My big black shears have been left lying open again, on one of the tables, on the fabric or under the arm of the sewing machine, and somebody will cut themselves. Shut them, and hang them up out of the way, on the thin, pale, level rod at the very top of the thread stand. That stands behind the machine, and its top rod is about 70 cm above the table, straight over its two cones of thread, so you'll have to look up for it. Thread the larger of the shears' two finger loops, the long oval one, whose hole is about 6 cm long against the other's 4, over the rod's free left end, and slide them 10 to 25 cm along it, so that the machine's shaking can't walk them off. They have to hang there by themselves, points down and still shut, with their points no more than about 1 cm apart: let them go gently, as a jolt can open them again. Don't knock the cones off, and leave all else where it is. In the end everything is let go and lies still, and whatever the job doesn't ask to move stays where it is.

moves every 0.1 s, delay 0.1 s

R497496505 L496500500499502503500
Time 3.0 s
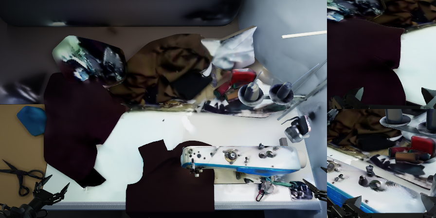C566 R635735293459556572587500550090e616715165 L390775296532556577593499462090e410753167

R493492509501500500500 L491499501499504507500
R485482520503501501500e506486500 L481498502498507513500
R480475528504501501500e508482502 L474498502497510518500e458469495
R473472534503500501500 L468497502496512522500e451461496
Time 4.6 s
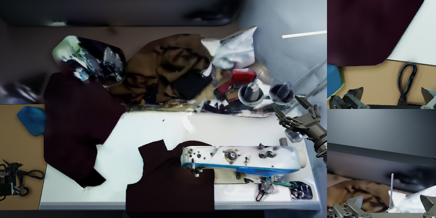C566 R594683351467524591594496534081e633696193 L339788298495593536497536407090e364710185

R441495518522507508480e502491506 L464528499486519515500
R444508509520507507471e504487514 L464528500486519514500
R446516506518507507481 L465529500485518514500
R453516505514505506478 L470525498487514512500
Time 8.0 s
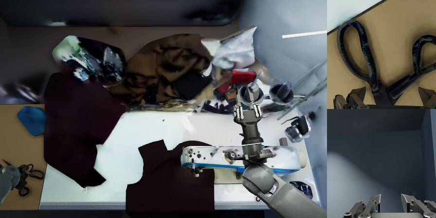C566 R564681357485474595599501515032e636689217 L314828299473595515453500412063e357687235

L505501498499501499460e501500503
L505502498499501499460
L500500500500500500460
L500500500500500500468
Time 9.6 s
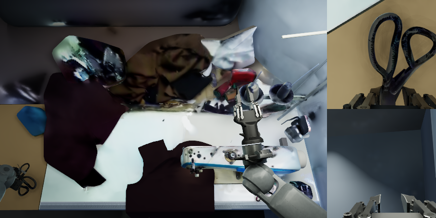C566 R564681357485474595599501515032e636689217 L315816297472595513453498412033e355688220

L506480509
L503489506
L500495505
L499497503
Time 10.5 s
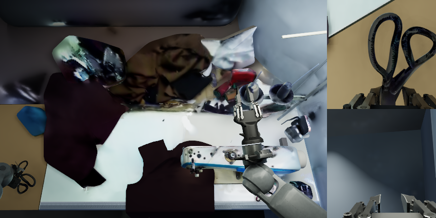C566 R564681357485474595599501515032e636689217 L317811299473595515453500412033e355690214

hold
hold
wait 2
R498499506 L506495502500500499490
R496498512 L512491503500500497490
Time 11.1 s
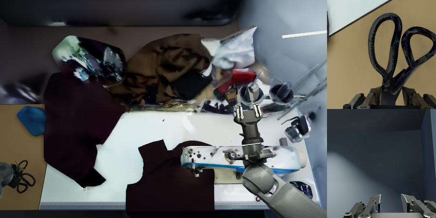C566 R564681357485474595599501515032e636689219 L317810299473595514453500412033e355691214

R494497517 L526481509501499495490
R493495519 L535474511501499493490
R493495520 L547466517502500491490
R493495520 L551461519503499490490
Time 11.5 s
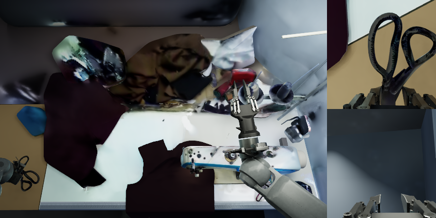C566 R561681364485474595599501515032e636688226 L329801302481597514455504411033e356693211

R494495517 L555459520503499490490
R494495514 L554458520502499490490
R497497508 L554458519502500490490
R500498504 L553457519503500491490
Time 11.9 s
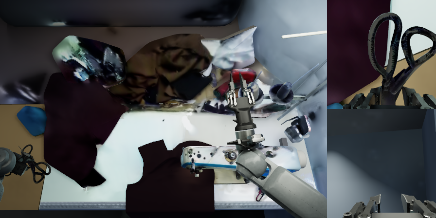C566 R559680369485474595599501516032e635688232 L351785309495599516459513410033e356694210

R502498501 L553458518502499491490
R502498501 L554459518502499490490
R501498501 L553459519502500490490
R501498501 L553460517501500491490
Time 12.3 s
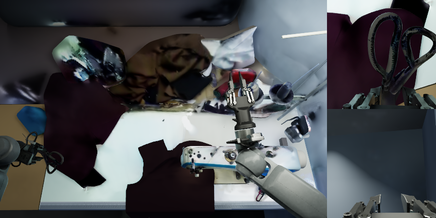C566 R559680370485474595599501516032e635687233 L374769316509598518464520409033e355690216

L553460517501499491490
L554461517501499490490
L553462516501499490490
L553462517501500491490
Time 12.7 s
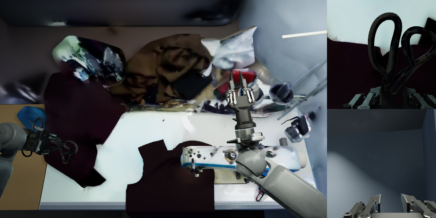C566 R559679370485474595599501515032e635687233 L396753323523595519469526408033e356682224

L554463517501500490490
L554463517501499490490
L553464517501498490490
L554464518501499490490
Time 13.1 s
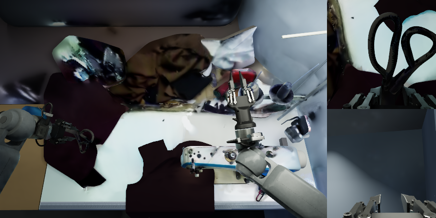C566 R559679370485474595599501515032e634687233 L419737330536591521475531408033e359673234

L554466518500499490490e513471525
L554467518499499490490e514472525
L552467518500499490490
L553468518500499489490
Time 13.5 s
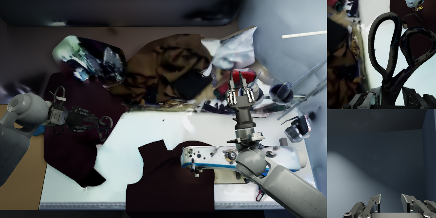C566 R559679370485474595599501515032e634687233 L442723337549585521481534408033e364663244

L555469518499499489490
L556469518499499489490
L556469519499498489490
L556470519499498489490
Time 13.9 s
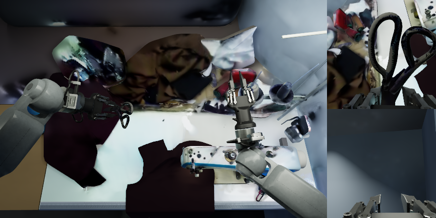C566 R559679370485474595599501515032e634687233 L466710344562576521489534407033e371657256

L557471519499499489490
L556471519499500489490
L557472519499500488490
L557472520499499488490
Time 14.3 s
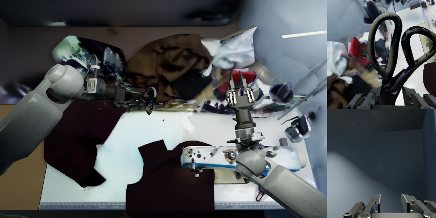C566 R559679370485474595599501515032e634687233 L490697352573566520495534406033e381654267

L558474519498499488490
L558474519498499488490
L558475520498499488490
L558475520498500488490
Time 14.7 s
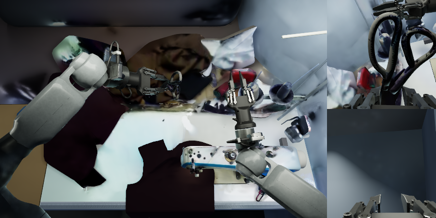C566 R559679370485474595599501515032e634687233 L514687359582553519501532405033e393654279

L559474520498500488490
L558474521498500488490
L558474521498499488490
L558474522497499488490
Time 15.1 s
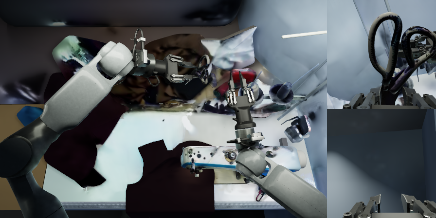C566 R559679370485474595599501515032e634687233 L538676366590540517506528404033e409656289

L554476519498500489490
L550478518499499491490
L539483514499499494490
L533486509e534504508
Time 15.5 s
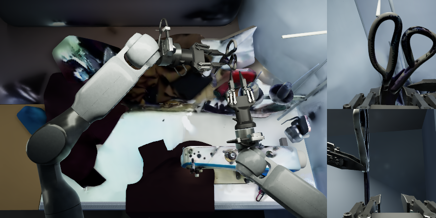C566 R559679370485474595599501515032e634687233 L559668372594530516509525403033e426658296

L522490507
L515492505
L505495503
L500497502
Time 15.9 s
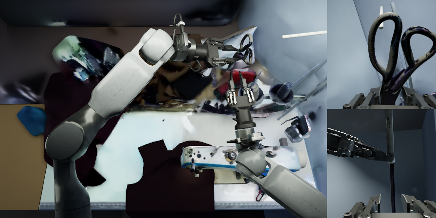C566 R559679370485474595599501515032e634687233 L566666374594529516509524403033e435659298

L499498501
L499498501
L499498501
L499498501
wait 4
R501499505
R502497510
R501495518
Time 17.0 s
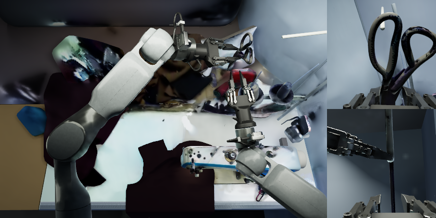C566 R560679372486474595599501515032e634687235 L566665374594529516509524403033e435659298

R501493523
R499493525
R497492523
R496494517
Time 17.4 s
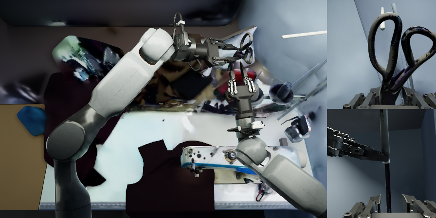C566 R560677381486474595599501515032e633686240 L566665374594529516509524403033e435659298

R496496512
R497499506500500499468
R498499502500500499468
R499499500500500500478
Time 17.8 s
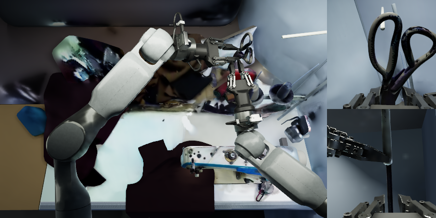C566 R559676384485474595599500515008e631686243 L566665374594529516509524403033e435659298

R501499500500500500493
R501499500500500500493
R501499500500500500493
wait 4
L500500500500500500524
L500500500500500500524
L500500500500500500521
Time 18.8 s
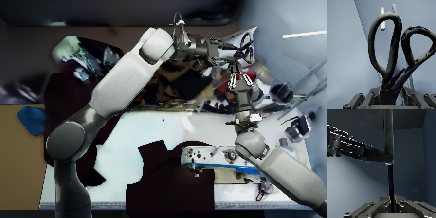C566 R560676384486474596599500515008e631686243 L566665374594528516509525404049e435659298

L500502500500500501507
hold
hold
L501502499
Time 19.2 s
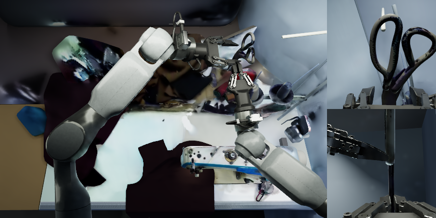C566 R560676384486474596599500515008e632686243 L566665374594529517509525404056e435658297

L501502499
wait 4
R506500501
R514500502
R530502504
R540505507
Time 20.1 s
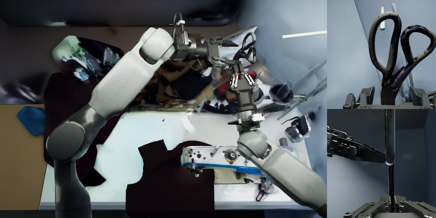C566 R563676384484474595599500517008e632686241 L566665374594529516509525404056e435658297

R547508508500503501493
R548511509499503501493
R541510507
R536506505
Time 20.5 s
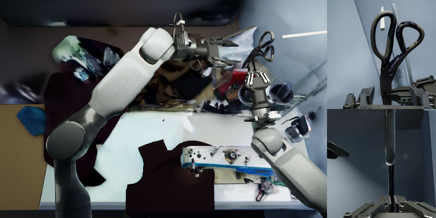C566 R578678388486474595599500515008e634687235 L566665374594529516509525404056e435658297

R529504503
R526503503
R524502502
R523502502
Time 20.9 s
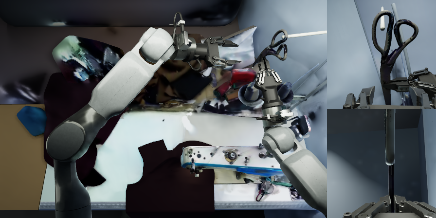C566 R587679389486474596599500515008e635687232 L566665374594529516509525404056e435658297

R530502503
R537502504
R546504505499502500493
R548506505498502500493
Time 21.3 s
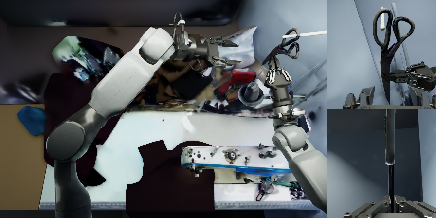C566 R599679391485474596599500515008e635688229 L566665374594529516509525404056e435658297

R547508504497502500493
R545508503497501500493
R536506502497501500493
R530505502
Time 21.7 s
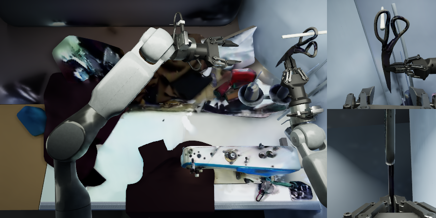C566 R614682392486479597599500515008e636688227 L566665374594529516509525404056e435658297

R517503502
R511505502
R504508503
R502510503
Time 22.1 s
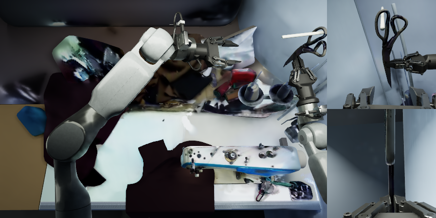C566 R619683393486478597599500514008e636688227 L566665374594529516509525404056e435658297

R501507502
R501505501
R501504500
R501504500
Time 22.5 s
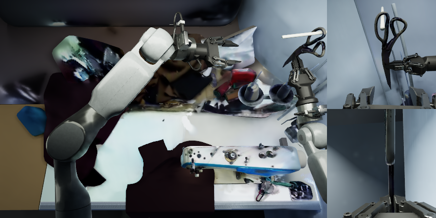C566 R619684394486478597599500514008e635688228 L566665374594529516509525404056e435658297

R501504500
R501504500
R501504500
R501503500
R501503500
R501503500
R501503500
R501503500
R501503500
R501502500
R501502500
R501502500
R501502500
R501502500
R501502500
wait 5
R500502500499500500522
R500502500499500500522
R499497500501500500518
R498491500502500500505
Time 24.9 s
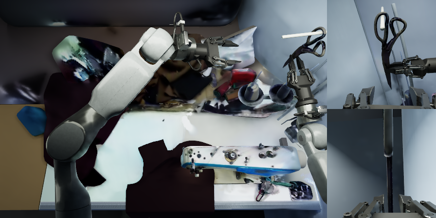C566 R619686394487480597599501514027e635688228 L566665374594529516509525404056e435658297

R498493500
R497495500
R498496500
R499499493
